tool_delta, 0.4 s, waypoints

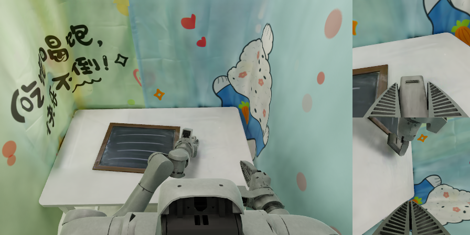R 257 787 477, -9 39 92, 5 -92 40, 0. L 57 900 679, 19 62 76, 97 0 -25, 56. Camera 960, -1 73 68, 100 1 0

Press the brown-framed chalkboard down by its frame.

R500500500500500500501 L515554515497500500498
